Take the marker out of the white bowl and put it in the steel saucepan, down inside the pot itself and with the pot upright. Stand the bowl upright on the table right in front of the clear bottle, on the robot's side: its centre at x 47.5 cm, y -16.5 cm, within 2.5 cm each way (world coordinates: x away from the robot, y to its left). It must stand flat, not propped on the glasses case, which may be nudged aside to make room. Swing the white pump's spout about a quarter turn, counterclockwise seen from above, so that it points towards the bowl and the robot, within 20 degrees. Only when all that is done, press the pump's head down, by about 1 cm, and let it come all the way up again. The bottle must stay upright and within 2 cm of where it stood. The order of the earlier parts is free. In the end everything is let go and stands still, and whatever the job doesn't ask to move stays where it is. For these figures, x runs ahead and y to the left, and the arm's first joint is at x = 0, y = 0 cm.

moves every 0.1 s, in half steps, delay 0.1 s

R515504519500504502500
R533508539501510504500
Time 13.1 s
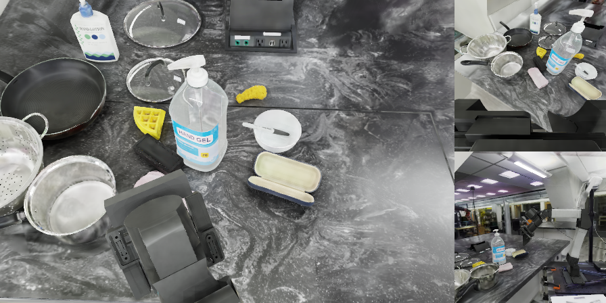C557 R478634294466571562588502547074

R548512560501514506493
R555520573501516506493
R544530569500512506500
R542534570498510507500
R543536572498510507495
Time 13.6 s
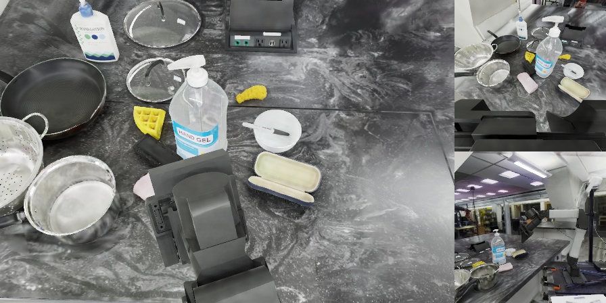C557 R489634305471567568593504536068

R548536577498512507495
R533530556499506504500
R533524556501506506500
R536520561502506508500
R548526577502512508500
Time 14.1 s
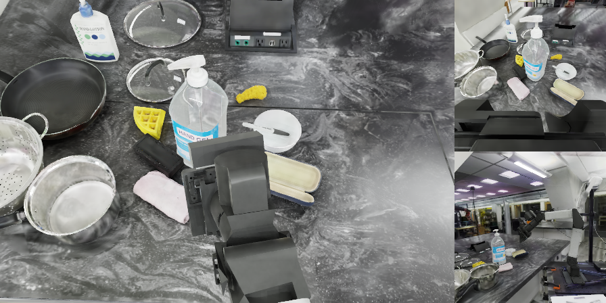C557 R497637315474565571596507528061

R538528561499508504500
R535530557499508504493
R538526561500508508493
R552528576502514508500
R560536582502516510500
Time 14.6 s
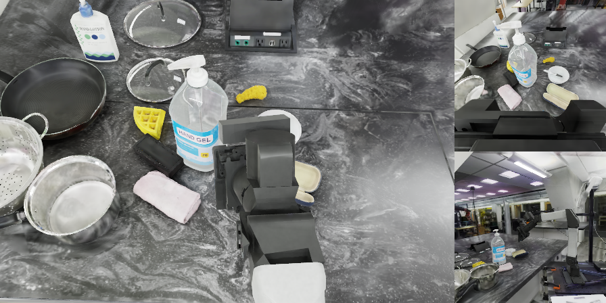C557 R506639327478563575597510521053

R557544579500516510494
R552544578501516512495
R552544578501516512495
R552544578503516512500
R554548577503516512500
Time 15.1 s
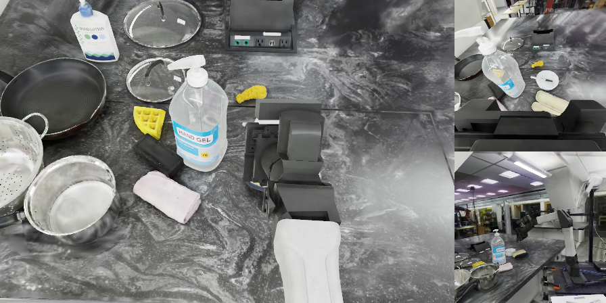C557 R517645341484560578599512511046

R538540554500512510500
R540542554500512510500
R543542557500514510500
R553548571503516512500
R544548553500514510500
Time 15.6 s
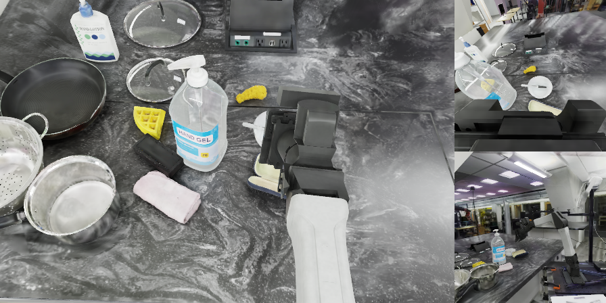C557 R525649353488557582599516503045

R546554550499514511492
R547554554499514511492
R551550564500516510500
R546552550498514509505
R541554539496512509500
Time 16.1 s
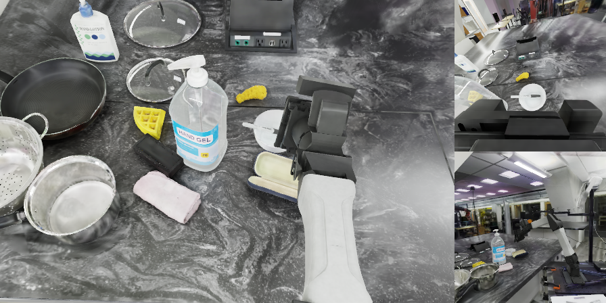C557 R533653364493553584598519497039

R537550532496512507500
R535546532498512507500
R534548529496512507500
R531550523496510507500
R530550519493510506500
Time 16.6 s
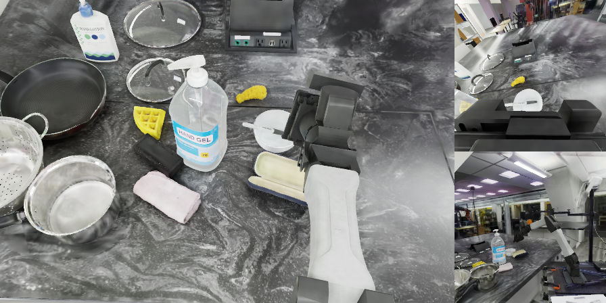C557 R537655370494552586597522493038

R529550516493510506500
R527548516493510506500
R526550514493508506500
R528552514493508506500
R525550508493508504500
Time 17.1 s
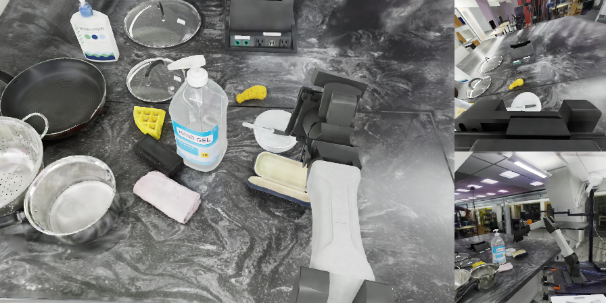C557 R539656373495550586597523492038

R522550505491508504500
R517546504491506504500
R517546504491506504500
R516548500491506504500
R516552498489506505500
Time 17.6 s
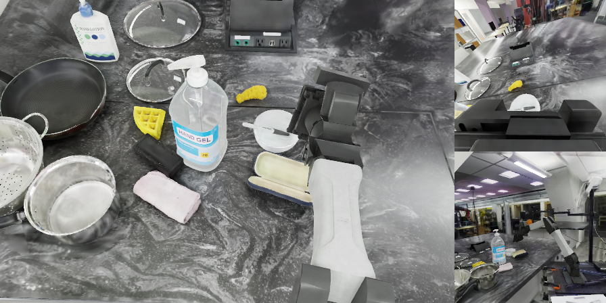C557 R540656374496549587597523491038

R514550497491506504500
R510536498493504504500
R505516497
R501504498
hold
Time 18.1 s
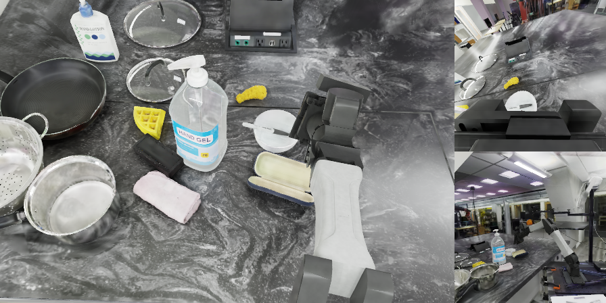C557 R542662374497553585596525488038

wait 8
R501512504
R501526512
R504546524
R505564536
R507572544
R506562548
R506534548508500498500
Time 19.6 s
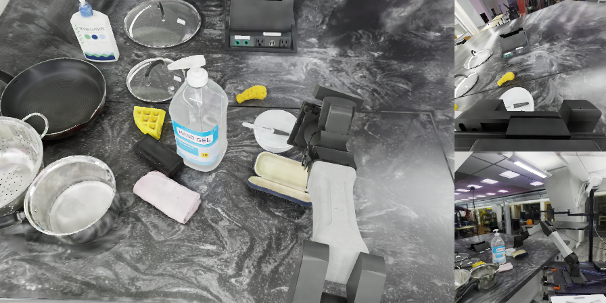C557 R543675377496557582596526486038

R504512549512500497500
R503494545514500497500
R501494539514500497500
R497496530510500498500
R496496526508498498500
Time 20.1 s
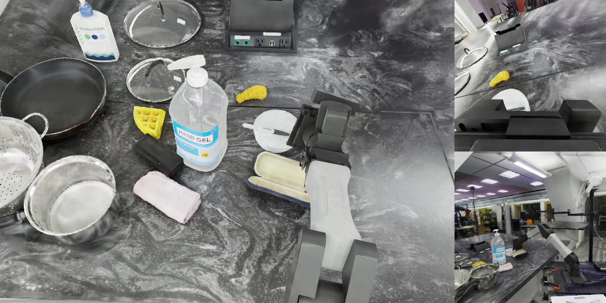C557 R544681381497556583596525486038

R496492524508498498482
R493490520508498498482
R494492518506498499493
R493496514504498499508
R493498512
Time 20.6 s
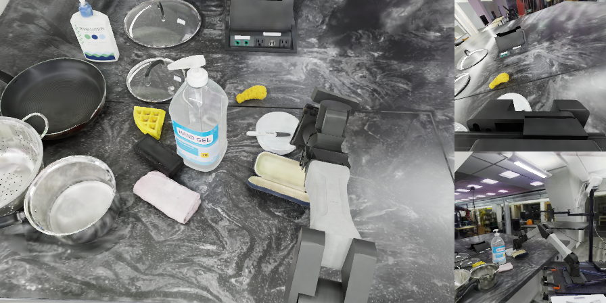C557 R544681383498554584596525486021

R493498512
R493498512
R494494510
R496492507504498499480
R497492505502500500480
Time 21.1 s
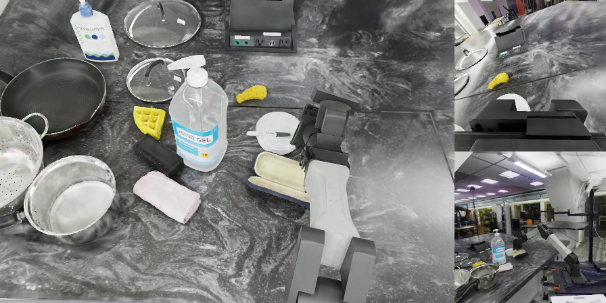C557 R545682384498554584596525486014

R497494503502500500492
R497494503502500500494
R497494503502500500494
R499494502502500500494
R497486503
R499476502
R498456500
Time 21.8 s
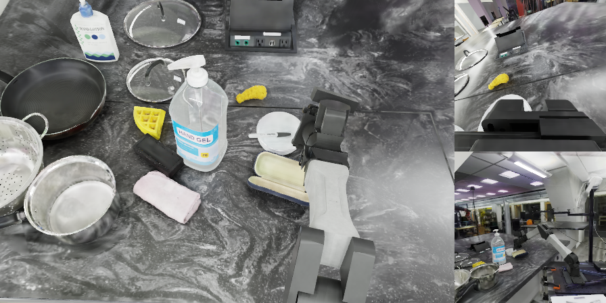C557 R545681384498554584596525486007

R498438499
R497412497
R497390495
R498380490
R495376489506498499494
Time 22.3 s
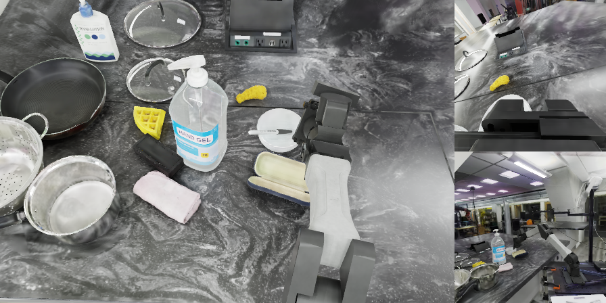C557 R545677384499556583596524485007

R495382487506498500494
R497384486508498500494
R495394489510498500494
R495402489512498499494
R496402491512498499494
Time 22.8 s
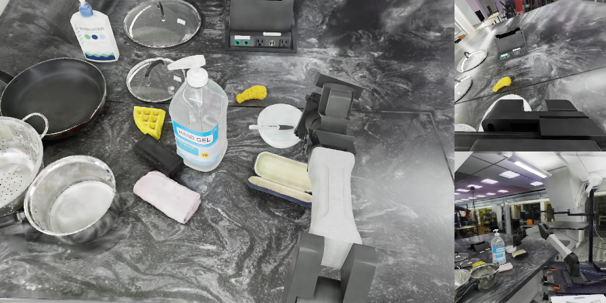C557 R545673383499558581596524484007

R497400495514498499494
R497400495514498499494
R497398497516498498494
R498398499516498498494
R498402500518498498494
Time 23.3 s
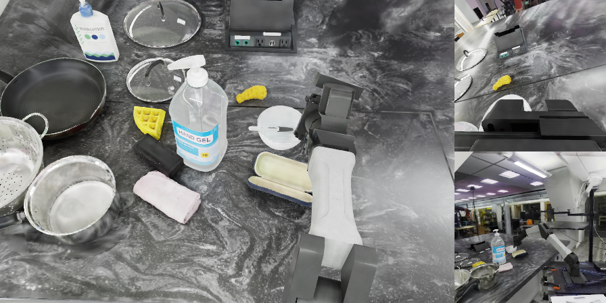C557 R544672382499560580596524483007

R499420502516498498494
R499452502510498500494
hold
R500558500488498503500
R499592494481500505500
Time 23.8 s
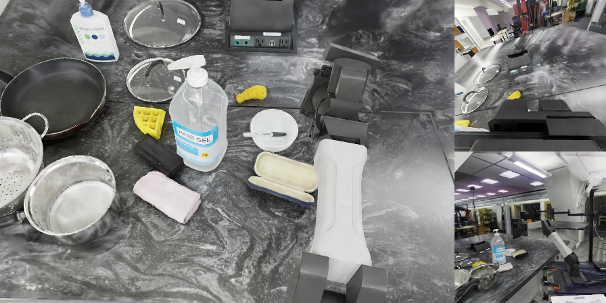C557 R544649384500546589596524488000

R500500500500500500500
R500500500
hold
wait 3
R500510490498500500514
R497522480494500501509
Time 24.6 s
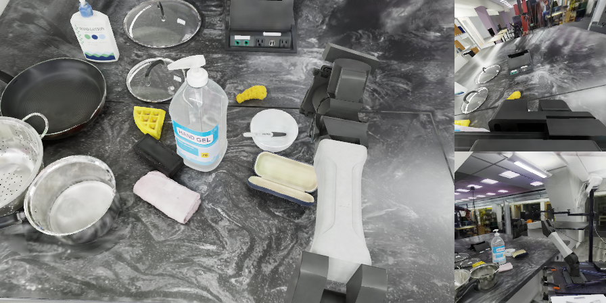C557 R544649384499546589596524489000

R494534468492500502520
R493522463494500501507
R494494467500500500509
R496460484510500498500
R498448492514500497510
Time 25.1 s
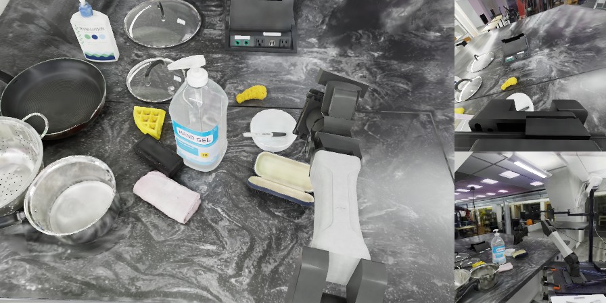C557 R543664377498556583596525486021

R498450492514500497510
R499464488510500498505
R499474486506500499500
R499478488
R497478486
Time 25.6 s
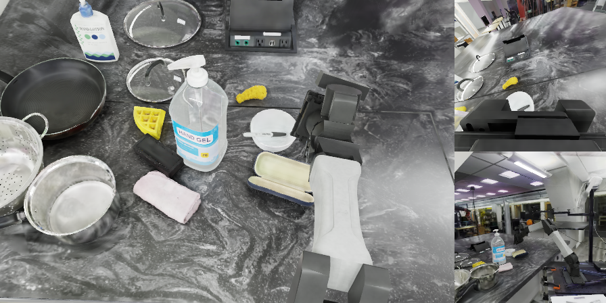C557 R542663375498555583596525486030

R497476486506500499500
R498468492508500498500
R501460498510500498500
R502458500510500498500
R500458498510500498500
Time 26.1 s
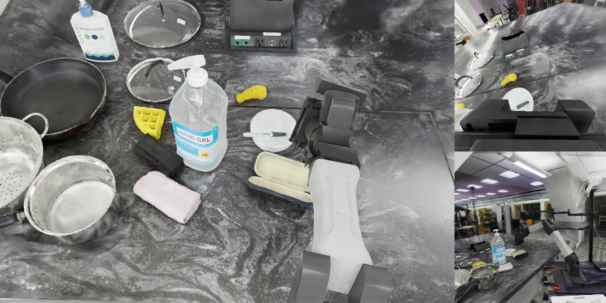C557 R542666374498557582596525486030

R500460498510500498500
R500460498510500498500
R500462500508500498500
R500472502506500499500
R500490502
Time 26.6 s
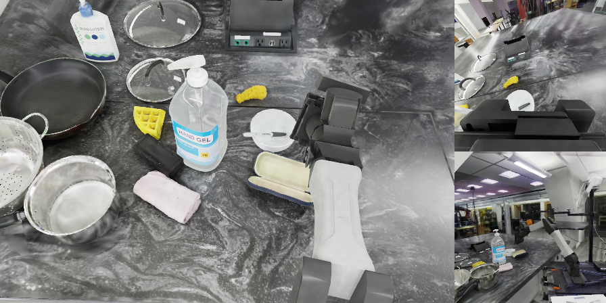C557 R542661373498554584596525487030

R500504500
R500510500
R500510500
R500510500
R500510500
R500510500
R502508500
R502508500
R500508500
R500522506496502501500
R500536515494502500500
R500558525490506500500
R504580532486508501500
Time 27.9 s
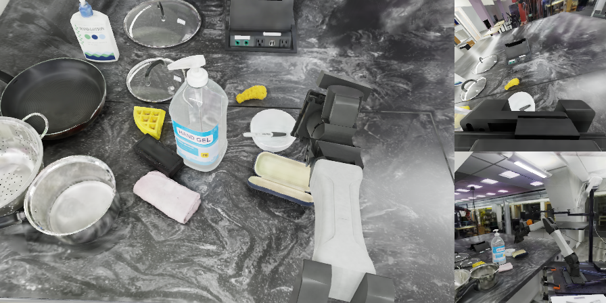C557 R542659374498552585596525487030

R500600533482510502500
R499610527480512503500
R501600520482512502500
R504586516484510502500
R507566513488510501500
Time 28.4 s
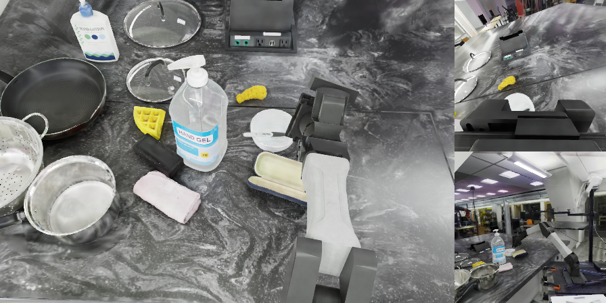C557 R541672381499556583595525484030

R509552510492508500500
R508544506492508500500
R505540505492506500500
R505538503492506500490
R504536499492506500490
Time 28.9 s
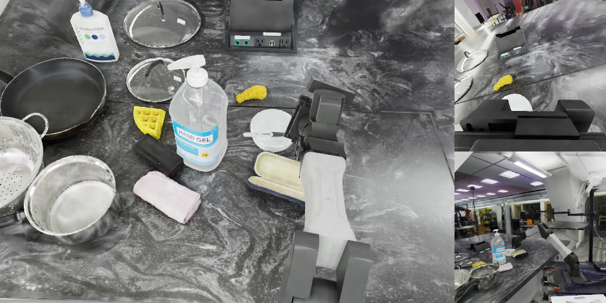C557 R541676383500557582595525483027

R503538497492506500500
R503538497492506500500
R503538495492506500500
R503534497492506500500
R501524498494504501500
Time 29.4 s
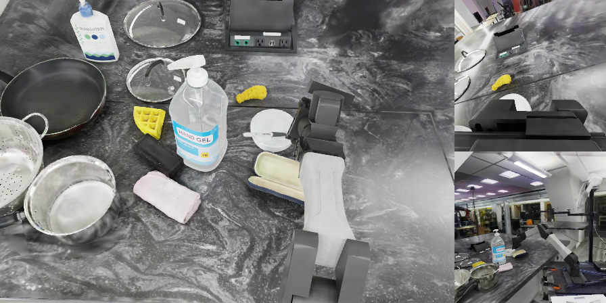C557 R542678383501558581595525481020

R501510498
R501498498500500500480
R500492500500500500480
R502492500500500500492
R502492500500500500495
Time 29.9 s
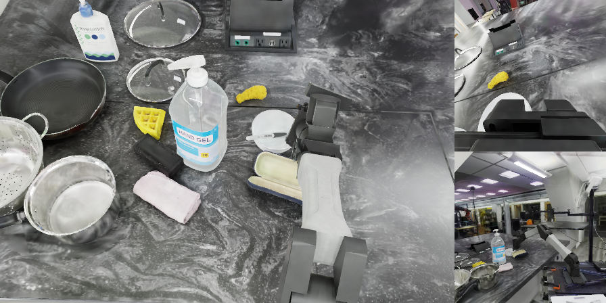C557 R542682383502560580594525479005

R502494501502500500495
R502492501502498500495
R500484502
R498474500
R498456500
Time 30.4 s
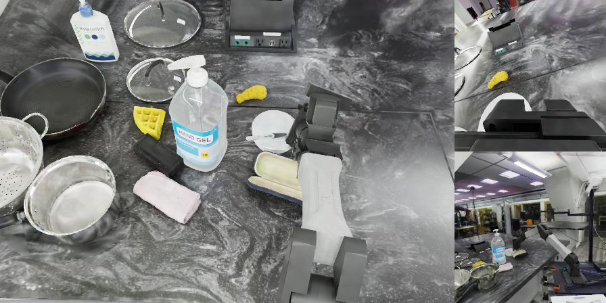C557 R542682382502561579594525478005

R498436500
R499410502506498499495
R497384505512498497495
R500374506514498499495
R499372504516498498495
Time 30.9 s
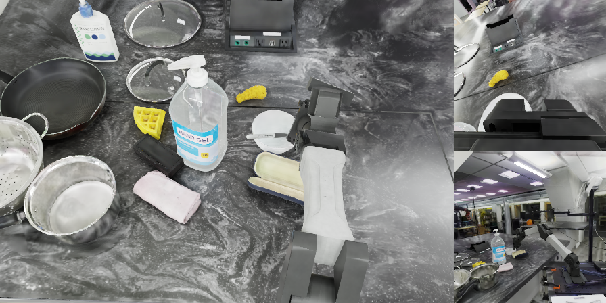C557 R542677380502566575594524477005

R499380504516498498495
R497388505516498498495
R498400507518498498495
R498410509518498498495
R498418509518498498495
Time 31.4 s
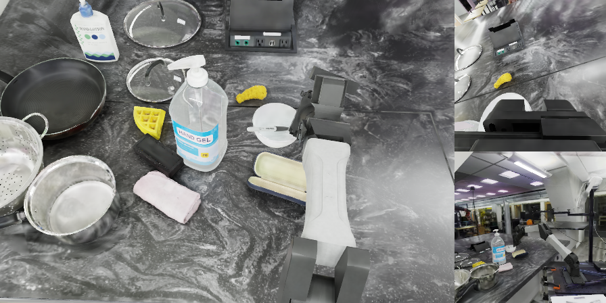C557 R542671380502567574594524476005

R499416511520498497495
R500414515522498497495
R500412516522498497495
R500414516522498497495
R500416515522498497495
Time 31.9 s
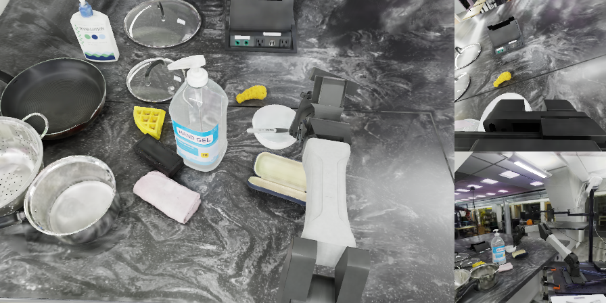C557 R541671379502567574594523476005

R499426513520498497495
R499448513516498498495
R501482512508500500495
R500516508
R498536500494500501495
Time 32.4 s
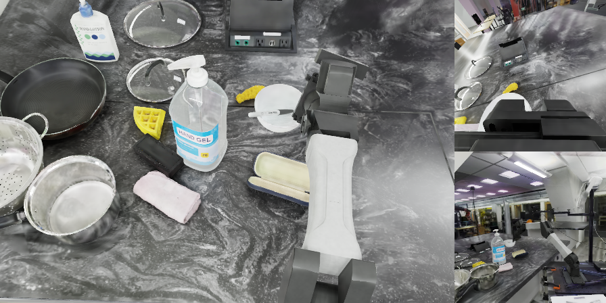C557 R542656381503558581595524479005

R498540500492500502495
R498538500492500502495
R500538500492500502495
R500538500492500502495
R498538500492500502495
R498534499494500501495
R498524499
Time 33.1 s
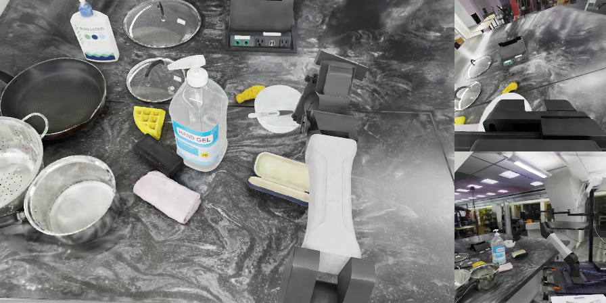C557 R542658381503559581595524479005

R500508498
R500504498
R500504498
R500504498
hold
hold
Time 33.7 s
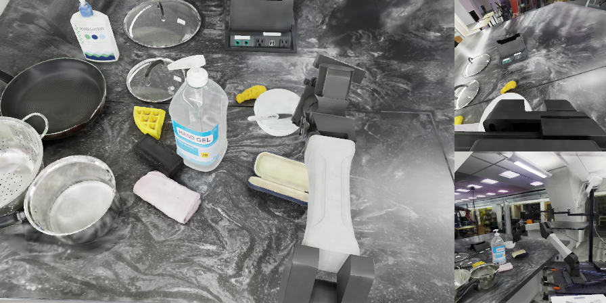C557 R542661381503560580595524479005

hold
R500494500
R500494500
R500494500
R500492500
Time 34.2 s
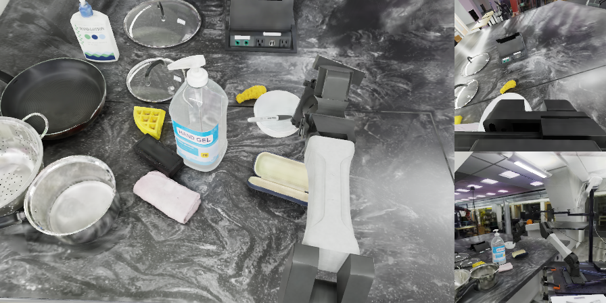C557 R542662381503561579595524478005

R500492500
R500492500
R500482484
R499470465
R497452439500502502495
R495412423506502500495
R493376423516504498495
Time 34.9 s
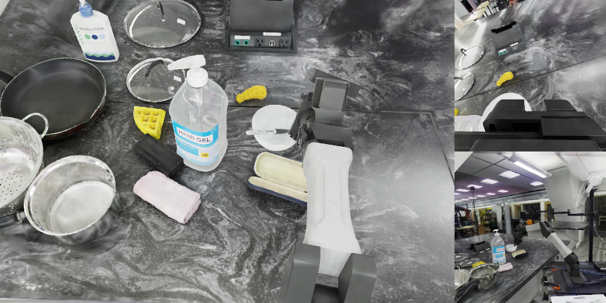C557 R541668374502567574594523477005

R492360428522504497495
R496378450522504497495
R487408450518506498495
R477442440510506498495
R474470438502508500495
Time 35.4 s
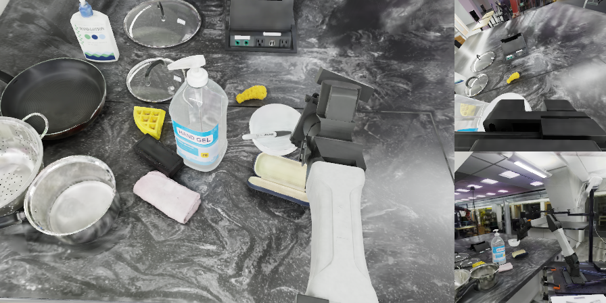C557 R538652361503561579594525478005

R462472437501508498495
R452466440505508497495
R454462441507508496495
R450462449510508498495
R448468457512510497495
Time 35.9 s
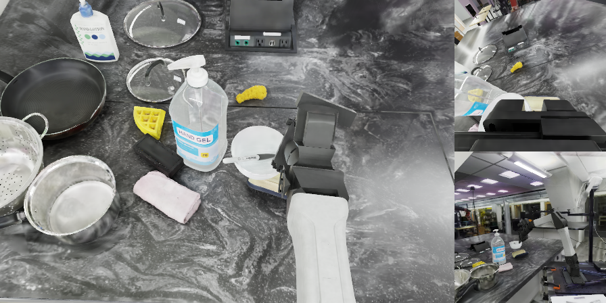C557 R528653348503564577594524476005

R456476466510512498495
R451492471508512498495
R449504478508512498495
R463502483509514496495
R470516487510512498495
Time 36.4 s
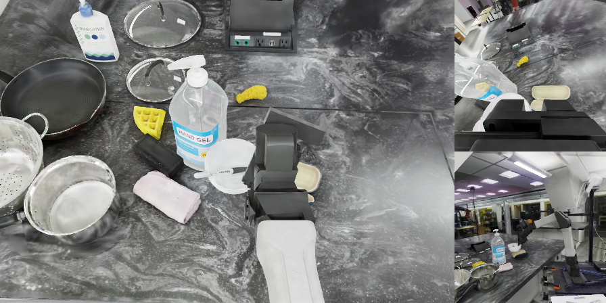C557 R516655342504563577594524475005

R478524493512512497495
R491538498512512497495
R503544503512512497495
R507526511512510497495
R508526516512508497495
